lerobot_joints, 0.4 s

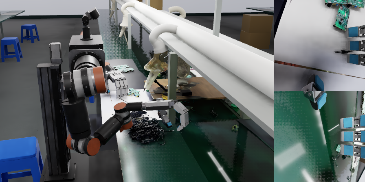R joints 98 -88 45 102 -89 -70 -119, 414 -452 159, 17 -30 -94, -47 81 -34, 52, tips -100 -59 140, -108 -124 141, -83 -143 139, -56 -159 135. L joints -59 -75 -148 112 -118 -115 -99, 164 412 27, -6 7 -100, 76 -64 -9, 77, tips -102 55 141, -120 148 144, -93 165 142, -60 172 138. Camera 42 -1768 838, 13 93 -34, 99 -14 0
{"right_j1.pos": 98.5, "right_j2.pos": -88.3, "right_j3.pos": 45.5, "right_j4.pos": 102.1, "right_j5.pos": -88.7, "right_j6.pos": -70.2, "right_j7.pos": -119.1, "right_grip.pos": 37, "right_thumb_x.pos": -100.0, "right_thumb_y.pos": -58.9, "right_thumb_z.pos": 140.1, "right_index_x.pos": -108.0, "right_index_y.pos": -124.3, "right_index_z.pos": 140.9, "right_middle_x.pos": -83.1, "right_middle_y.pos": -143.2, "right_middle_z.pos": 138.6, "right_ring_x.pos": -56.2, "right_ring_y.pos": -158.9, "right_ring_z.pos": 135.2, "left_j1.pos": -58.8, "left_j2.pos": -75.3, "left_j3.pos": -147.7, "left_j4.pos": 111.7, "left_j5.pos": -118.2, "left_j6.pos": -115.5, "left_j7.pos": -98.6, "left_grip.pos": 53, "left_thumb_x.pos": -102.3, "left_thumb_y.pos": 54.9, "left_thumb_z.pos": 141.2, "left_index_x.pos": -119.7, "left_index_y.pos": 147.8, "left_index_z.pos": 143.9, "left_middle_x.pos": -92.7, "left_middle_y.pos": 165.3, "left_middle_z.pos": 142.5, "left_ring_x.pos": -59.8, "left_ring_y.pos": 171.9, "left_ring_z.pos": 138.2}

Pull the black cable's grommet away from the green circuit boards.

{"right_j1.pos": 98.5, "right_j2.pos": -88.3, "right_j3.pos": 45.5, "right_j4.pos": 102.1, "right_j5.pos": -88.7, "right_j6.pos": -70.2, "right_j7.pos": -119.1, "right_grip.pos": 38, "right_thumb_x.pos": -100.0, "right_thumb_y.pos": -58.9, "right_thumb_z.pos": 140.1, "right_index_x.pos": -107.4, "right_index_y.pos": -123.5, "right_index_z.pos": 140.6, "right_middle_x.pos": -82.7, "right_middle_y.pos": -142.5, "right_middle_z.pos": 138.4, "right_ring_x.pos": -55.8, "right_ring_y.pos": -158.2, "right_ring_z.pos": 135.0, "left_j1.pos": -56.7, "left_j2.pos": -75.8, "left_j3.pos": -149.6, "left_j4.pos": 112.6, "left_j5.pos": -120.0, "left_j6.pos": -116.2, "left_j7.pos": -98.4, "left_grip.pos": 54, "left_thumb_x.pos": -102.4, "left_thumb_y.pos": 55.1, "left_thumb_z.pos": 141.1, "left_index_x.pos": -119.6, "left_index_y.pos": 147.7, "left_index_z.pos": 143.9, "left_middle_x.pos": -93.2, "left_middle_y.pos": 166.2, "left_middle_z.pos": 142.5, "left_ring_x.pos": -59.7, "left_ring_y.pos": 171.7, "left_ring_z.pos": 138.2}
